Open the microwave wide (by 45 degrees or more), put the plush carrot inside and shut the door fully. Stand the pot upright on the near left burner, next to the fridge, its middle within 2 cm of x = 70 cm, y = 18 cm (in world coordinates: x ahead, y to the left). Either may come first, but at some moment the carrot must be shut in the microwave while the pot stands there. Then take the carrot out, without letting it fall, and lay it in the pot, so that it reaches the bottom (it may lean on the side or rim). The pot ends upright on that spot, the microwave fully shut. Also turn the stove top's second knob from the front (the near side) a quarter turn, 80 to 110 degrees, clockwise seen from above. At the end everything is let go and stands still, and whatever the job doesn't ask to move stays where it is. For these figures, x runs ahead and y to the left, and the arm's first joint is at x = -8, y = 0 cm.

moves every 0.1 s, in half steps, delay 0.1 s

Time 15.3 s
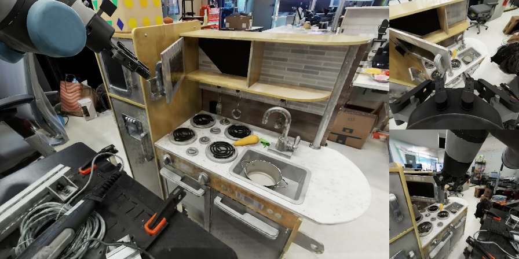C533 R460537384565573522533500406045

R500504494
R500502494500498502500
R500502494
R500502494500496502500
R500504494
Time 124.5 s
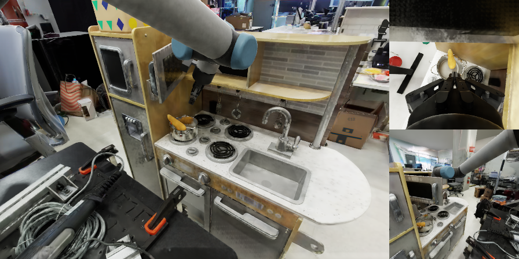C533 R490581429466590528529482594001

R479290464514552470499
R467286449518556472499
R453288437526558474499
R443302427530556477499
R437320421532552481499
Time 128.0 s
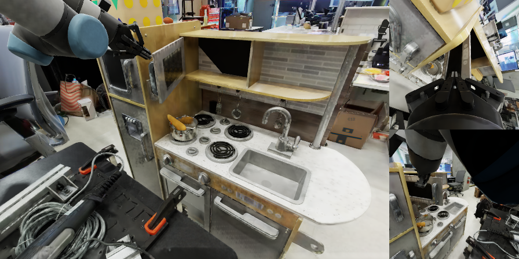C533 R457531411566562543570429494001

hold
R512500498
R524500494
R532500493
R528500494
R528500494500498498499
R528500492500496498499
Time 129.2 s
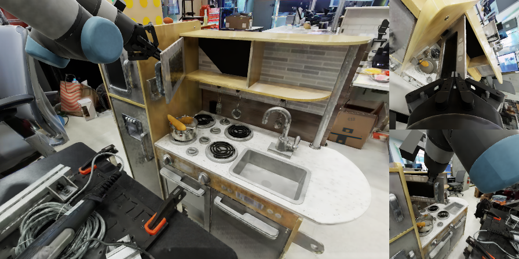C533 R468531409565562544570429496001

R532498493500496500499
R530496495
R532496497500494500499
R532496497
R534496497
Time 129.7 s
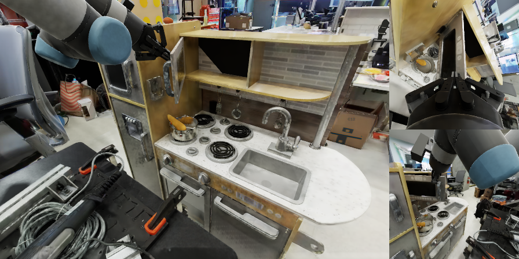C533 R475531407564562546570429498001

R530496499500496498499
R532498499
R532498501500494498499
R536498501
R532496503
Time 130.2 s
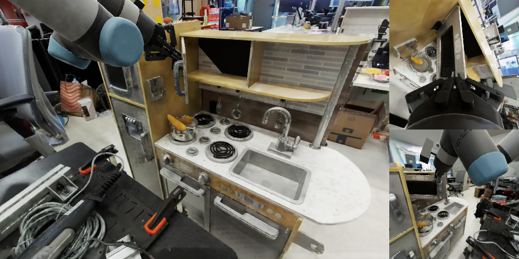C533 R482531407563562548570429501001

R532498503500496500499
R532498503
R534498503500494500499
R532498505
R532498505
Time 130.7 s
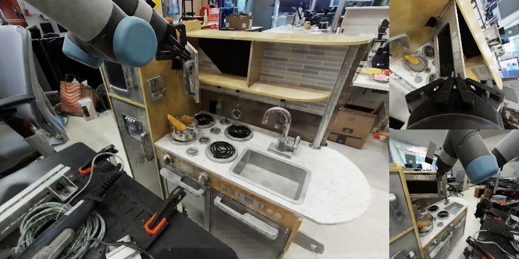C533 R489531407561562549570429503001

R534498507500496500499
R534498507
R532500507500494500499
R530500506
R532498509500496498499
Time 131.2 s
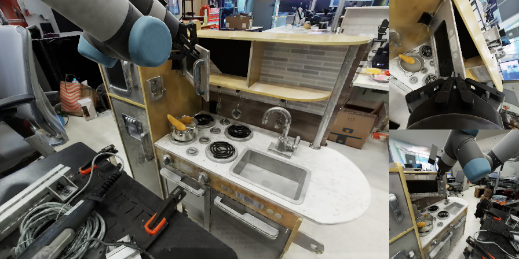C533 R495531408560562551570429504001

R534498509500496498499
R532498509
R530500508500496500499
R530498512
R532500513500496500499
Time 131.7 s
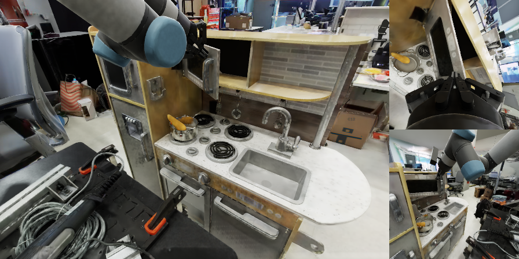C533 R502531410559562552570429506001

R532498513
R532500513500494500499
R530498514
R530500514500494500499
R530498514
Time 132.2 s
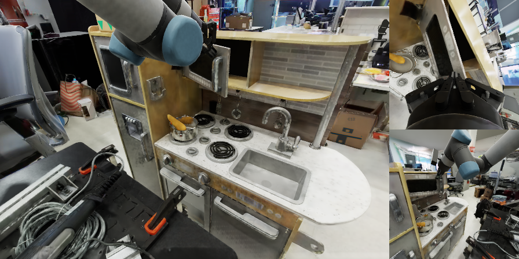C533 R509531413557562555570429508001

R532500515500496498499
R530498516
R530500516500496500499
R528498518
R530500518500494500499
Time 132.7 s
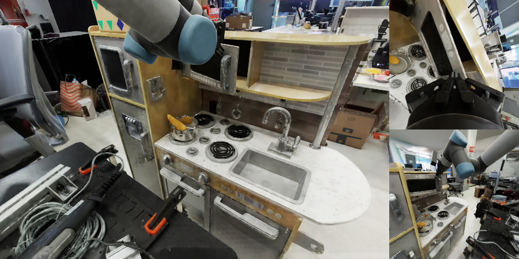C533 R516531416555562556570429510001

R528500520
R528500520
R526498520500496500499
R526498520
R526498520500494500499
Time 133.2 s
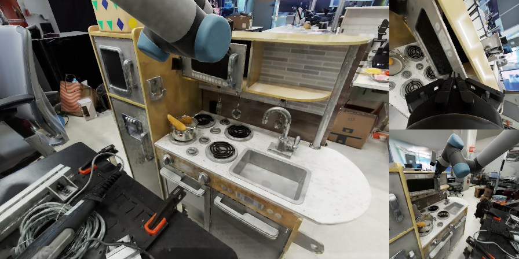C533 R522531421554562558569429512001

R528500522
R526500522500496498499
R522500518
R516500514500496500499
R512500512
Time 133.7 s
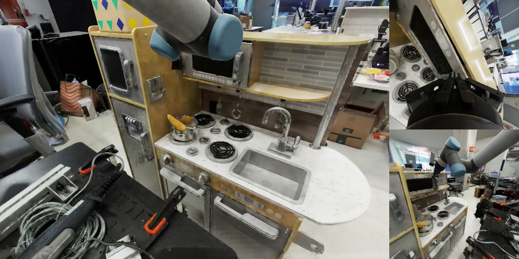C533 R527531425552561559569429514001

R510500510
R508500508
R508500508
R504498504
R500498500
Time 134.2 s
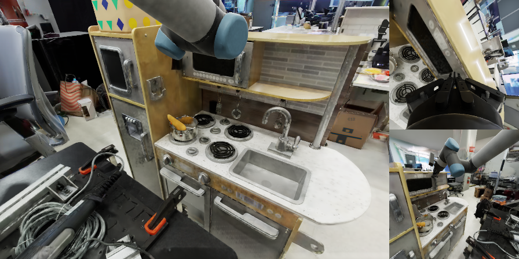C533 R529531427551562560569429514001

R500500500
R500500500
hold
hold
R500496500
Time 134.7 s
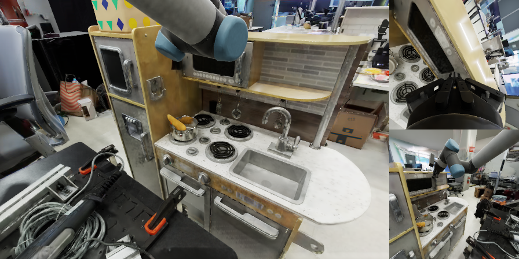C533 R529532426551562559569429514001

R492492492
R484488484
R478486478
R480486480
R482484478
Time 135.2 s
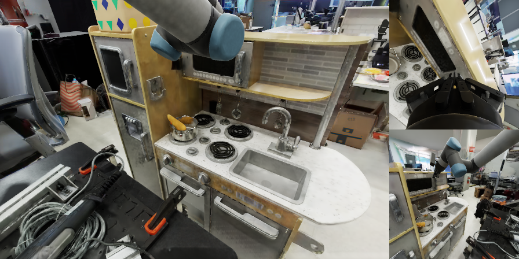C533 R527531424551562559569429514001

R482484478
R480484476
R480486478
R488488484
R488484484
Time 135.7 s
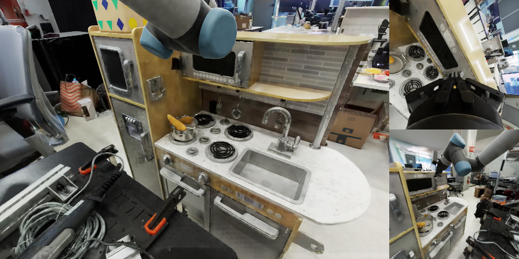C533 R522529419551562559569429515001

R486480482
R480476478
R484478480
R484476482500500498540
R486472482500500498540
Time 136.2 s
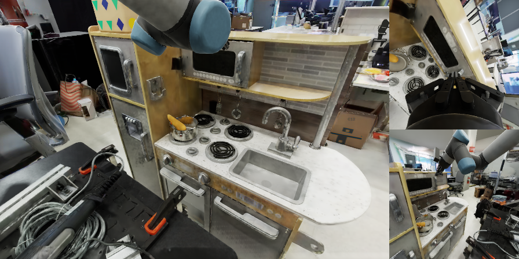C533 R519526415551562559569429515002

R486470482500500498540
R490476486500498500540
R494486492500498500540
R498494496500500500540
R498498498500500500531
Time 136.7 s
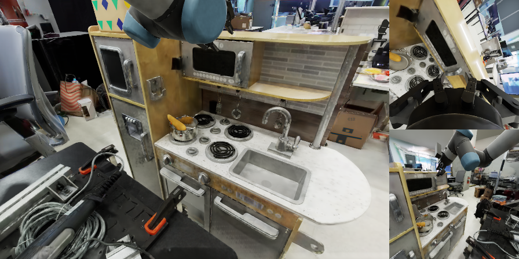C533 R517522413551562560569429515061

R498496498500500500518
R498496500500500500505
R498496500
hold
hold
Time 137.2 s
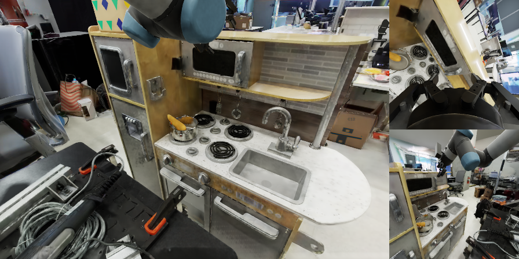C533 R517522412551562560569429515085

hold
hold
hold
hold
hold
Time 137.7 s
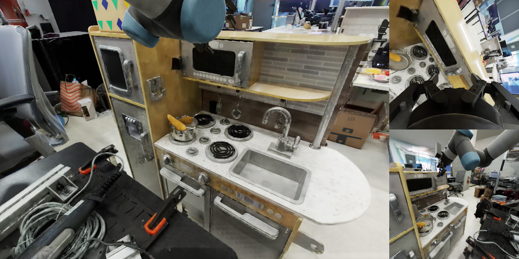C533 R517521412551562560569429515085

hold
hold
hold
hold
hold
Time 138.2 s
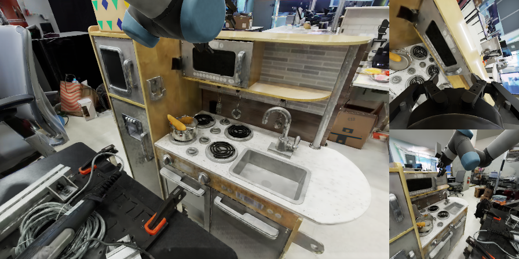C533 R516521412551562560569429515085

hold
hold
hold
hold
hold
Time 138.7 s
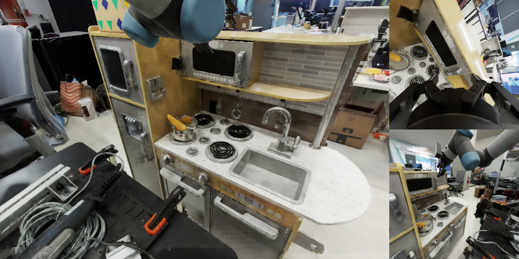C533 R516521412551562560569429515085

done
